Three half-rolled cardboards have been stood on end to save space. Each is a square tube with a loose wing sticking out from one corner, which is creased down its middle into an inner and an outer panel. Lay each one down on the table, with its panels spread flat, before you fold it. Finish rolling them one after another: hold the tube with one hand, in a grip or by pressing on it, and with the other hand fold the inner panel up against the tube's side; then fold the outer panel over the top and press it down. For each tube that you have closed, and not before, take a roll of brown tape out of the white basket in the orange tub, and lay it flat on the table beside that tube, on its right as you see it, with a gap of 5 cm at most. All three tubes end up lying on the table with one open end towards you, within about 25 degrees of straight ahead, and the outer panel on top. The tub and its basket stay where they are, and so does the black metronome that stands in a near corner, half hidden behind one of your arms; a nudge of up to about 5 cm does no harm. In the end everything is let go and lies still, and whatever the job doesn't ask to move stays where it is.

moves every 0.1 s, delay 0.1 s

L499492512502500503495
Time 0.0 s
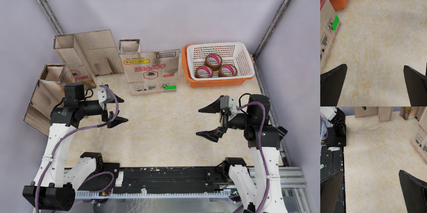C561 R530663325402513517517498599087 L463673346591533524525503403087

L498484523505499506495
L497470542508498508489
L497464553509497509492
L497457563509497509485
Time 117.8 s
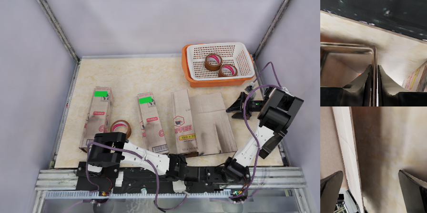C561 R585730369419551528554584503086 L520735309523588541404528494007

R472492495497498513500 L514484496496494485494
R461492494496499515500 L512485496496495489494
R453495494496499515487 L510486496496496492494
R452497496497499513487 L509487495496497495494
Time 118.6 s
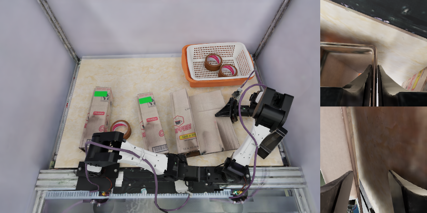C561 R568732365411538524539592499051 L523733309527587540406533490007

R495491507503501500467 L503502498500502521494
R495491504502500501480 L499503499500503524494
R492484502501500501486 L494504499500503525494
R491479501 L492504499500504524494
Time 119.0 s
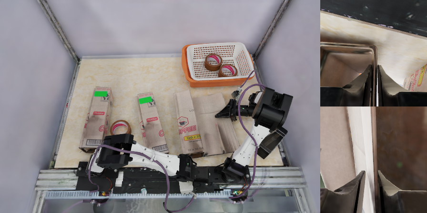C561 R568733366411538526540592500015 L526734308513591540402518491007

R485468501 L490503500499504519494
R481459501501500500500 L490502501499503515494
R473450500500500498500 L491500501498502510494
R467445499500500497500 L494499501498502507494
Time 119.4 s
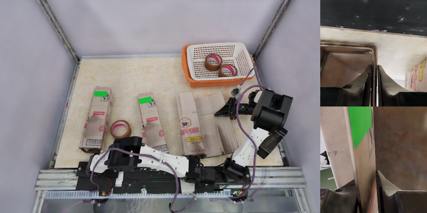C561 R565726366412540526542591502015 L524735307500592540400503493007

R459443498499500494519 L495500501499501505494
R455445498498501492519 L496500501499501504494
R450452497496502488538 L497500501499501503494
R449457497496504484526 L498501501
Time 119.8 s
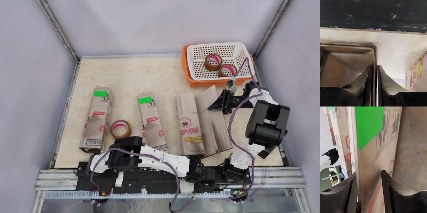C561 R551709365415546525549587508040 L523735307497592539400499494007

R450468499495505482540
R453477500495506482525
R462489504496508486523
R468494508498508489508
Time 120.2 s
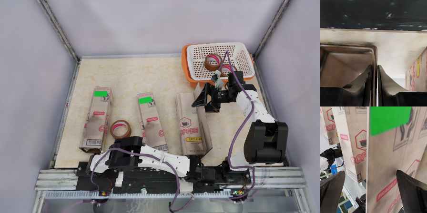C561 R536702362422558522561579508081 L523735307496592539400498495007

R473502508500508494505
R476509508502507496500
R481513507503506498500
R485514507503505499500
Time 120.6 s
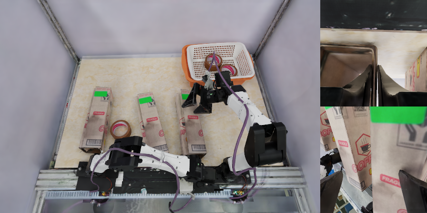C561 R527706362427564522566575502086 L523735307496592539400498495007

R487512508504504499500
R485517506503502498500
R484522504502501497500
R483526502500501496500
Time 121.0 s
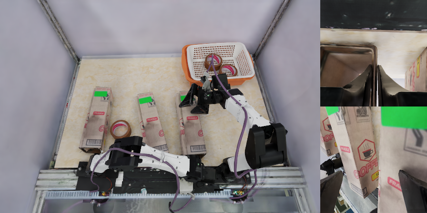C561 R525705364426562526564576503086 L523735307496592539400498495007

R482526499499501496500
R481527497497500495500
R480523495496500495500
R480520493494501494500
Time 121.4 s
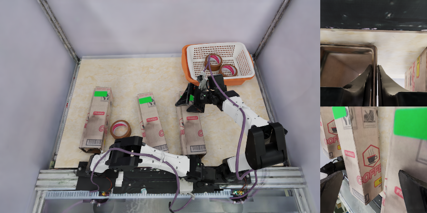C561 R520705365424558529563578507086 L523735307496592539400498495007

R482510492493501494500
R484500492492501494500
R489489492492501495500
R494478494493502496500
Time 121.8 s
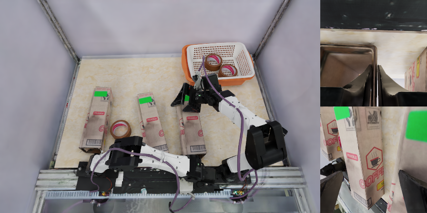C561 R515705364426561527565576507086 L523735307496592539400498495007

R501472498496502497500
R504471501498502498500
R504479500
R503487498
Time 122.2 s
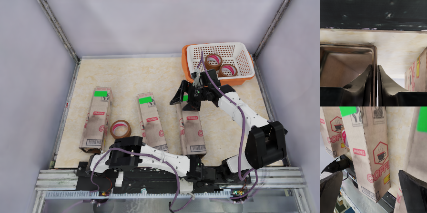C561 R515699364427563525566575504086 L523735307496592539400498495007

R502491499
R502491501
R501490503503501499500
R501489504503501499500
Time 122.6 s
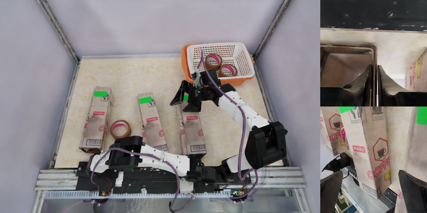C561 R515699362428565523567574501086 L523735307496592538400498494007

R500489504504501500500
R500491504504501500500
R501495502
R500497501
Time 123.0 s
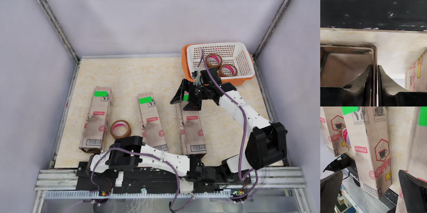C561 R515697363428565525567574502086 L523735307496592538400498494007

hold
hold
hold
hold
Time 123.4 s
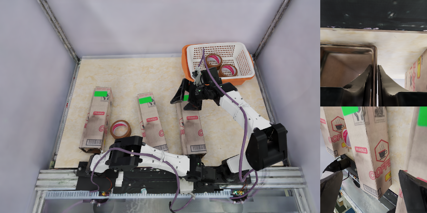C561 R516696363428565526567574503086 L523735307496592538400498494007

R506498512501503499500 L499495500
R513496523502505498500 L499490500502500501494
R526493541504508496496 L501483501503501501494
R537496553504510494500 L503476502503502500494
R547503560504511490492 L507474505504505500494
R553508561504511488495 L510474508505508500494
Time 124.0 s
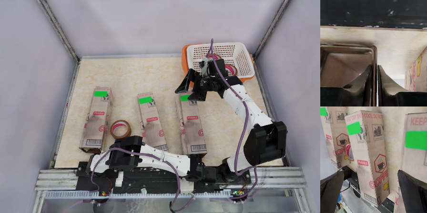C561 R523690377432563538569573502083 L523734307496593537400498494007

R556508561506508486492 L513477511505512500494
R559508561509506484495 L516479514506514499494
R561511561511503481490 L516483516506514499494
R562514559513501478493 L517486515505513498494
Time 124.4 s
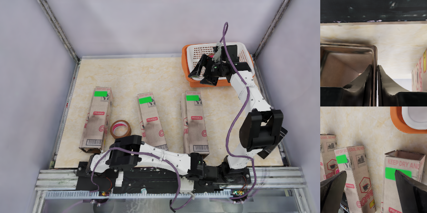C561 R540688398445565552577564502074 L525732308497593537400496502007

R563520559513498474488 L515490512505510497494
R564523559513495471492 L511495509504508497494
R566531556509493467489 L508498507504506498494
R568539552504492465494 L506500506504504498494
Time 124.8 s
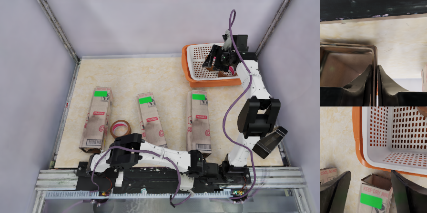C561 R558689417460566563589544510060 L527733310500593537401496509007

R566549539497492466493 L506499505503503498494
R563556527490492467500 L506500504503503498494
R554557509484494474500 L505499504502503498494
R546553498482495479500 L504498504502503499494
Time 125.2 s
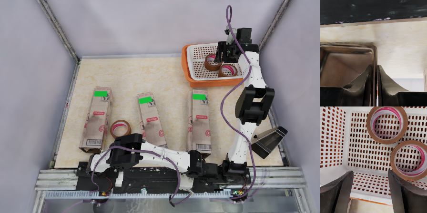C561 R576698432478573564597515517053 L528735310501592538401497510007

R530541490484497487500 L504498504502503499494
R517529488488498492500 L504497503502503499494
R508520490492499496500 L504497503502503499494
R504516493494499498500 L504497503502503499494
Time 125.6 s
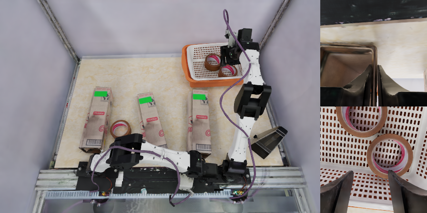C561 R585706432487582556598503519053 L528735311501592538401497510007

R503515495495500499500 L504497503502503499494
R502514495495500499500 L504497504502503499494
R502514496495500500500 L504497503502503499494
R501512497496500500500 L504497503502503499494
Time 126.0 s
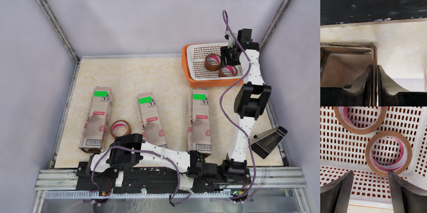C561 R586707431488583554598502519053 L528735311501592538401497510007

R501510499 L504497503502503499494
R501503500 L504497503502503499494
R501498501 L504497503502503499494
R501496501 L504497504502503499494
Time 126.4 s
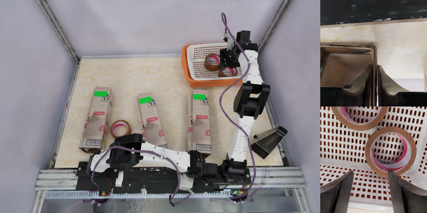C561 R586711430488585551598503519053 L528735311501592538401497510007

R501497501 L504497504502503499494
R501497501 L504497503502503499494
R501497501 L504497503502503499494
R500497501 L504497503502503499494
R500497501 L504497503502503499494
R499497501 L504497503502503499494
R500497501 L504497503502503499494
R500497501 L504497503502503499494
R499498501 L504497503502503499494
R500497501 L504497503502503499494
R499497501 L504497503502503499494
R499498501 L504497503502503499494
R500498501 L504497503502503499494
R498504504501500500495 L504497503502503499517
R496511507501499500495 L504497504502503499517
R495520510501499500492 L502495498502502499516
R493531511500499501495 L499490494503500500500
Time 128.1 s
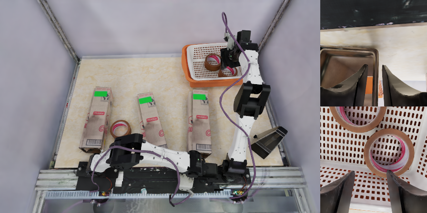C561 R586710432488584554598502519047 L529736310503593536401498512023

R492542511498499501493 L495483483503498500500
R491550511497499501500 L492477475503497500500
R491550510496499501500 L492472470503498500500
R490548508496499501500 L492470471503498499500
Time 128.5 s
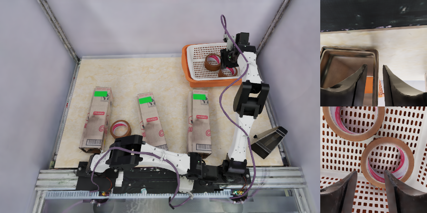C561 R587716435488583555598501519041 L528734306502593537401498512023

R490540506497499501500 L492475484503497500500
R490534504 L492479494503496500500
R491528502 L494482500503496499500
R491524500497500501500 L496483500503497499500
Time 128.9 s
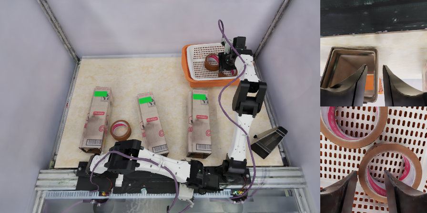C561 R586723437488583555598501520041 L527732300501593537401497512023

R491523499496500501500 L497484500503498498500
R491523497496500501500 L498484500503498498500
R491523496495500501500 L499485500503499498500
R491523496495500501500 L500486500503500498500
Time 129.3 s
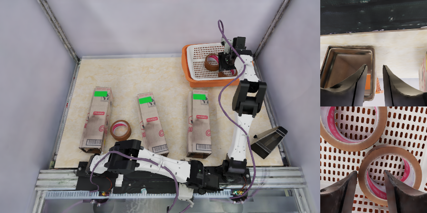C561 R586723438488582556598501520041 L526731300500593537401496510023

R492520496495500501500 L501488501502500498500
R495515496496500501500 L501491502
R499506498 L501493502
R501499499 L502496501
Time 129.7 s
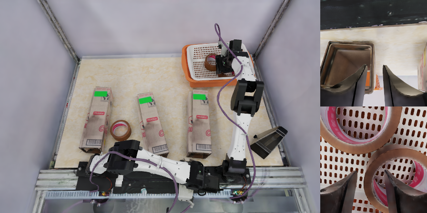C561 R583729437487584552598503520041 L526728300500592539401497509023

R502497499
R502497499
R502497499
R502497499
R501497499
R501497500
R500497500
R500497500
R500497500
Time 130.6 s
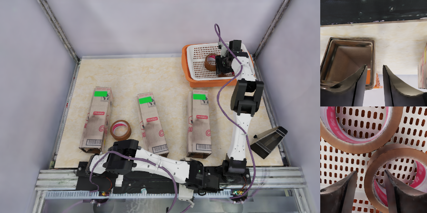C561 R583730436487585551598503520041 L526727300502592539400498509023

R500497501
R500497501
R500497501
R500497501
R500497501
R500497501
R501497501501500500460
R500497501501500500460
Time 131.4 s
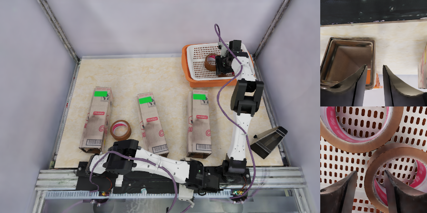C561 R583730436487585551598503520033 L526727300502592539400498509023

R500497501501500500475
R500497501501500499485
R501498501501500499485
R501497501501500500485
R501494501
R500490501
R499484501
R500478501
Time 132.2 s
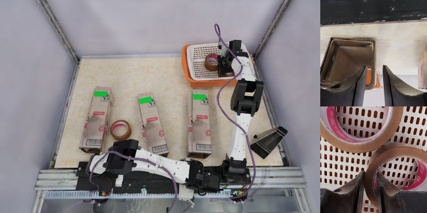C561 R583729436487585551598503520016 L526727300502592539400498509023

R500481501
R499487500
R499494498
R499495498
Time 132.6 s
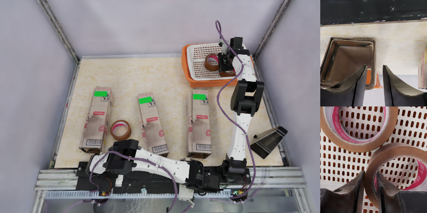C561 R583725437487584552598503520016 L526727300502592539400498509023

R500495500
R499494501
R499494502
R500494502
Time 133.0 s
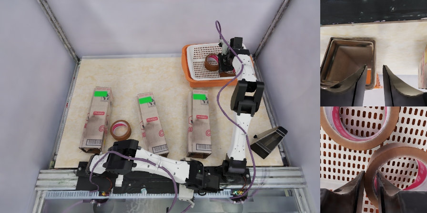C561 R583725436487585551598503520016 L526727300502592539400498509023

R500496501
hold
hold
hold
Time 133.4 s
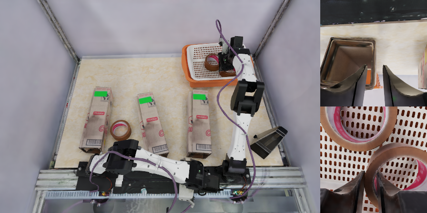C561 R583724437487584552598503520016 L526727300502592539400498509023

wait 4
R499490499501500500490 L496490494500498494500
R499480499502500499490 L491480488499495489500
R496465499505498498490 L481463486496489479506
R494449500507497497490 L473444486494484471506
R482438500512492494490 L467429495490477463510
R469434500515487491490 L465425505487471458506
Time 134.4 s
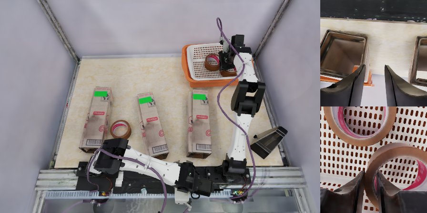C561 R583716436487583554598502521016 L519717296514592536401516498031

R449444492516479486490 L460435521485466459510
R435457488517474483490 L457445532483463462506
R429471483517469482490 L455456543483461465509
R430476482518467482490 L454461552482459466505
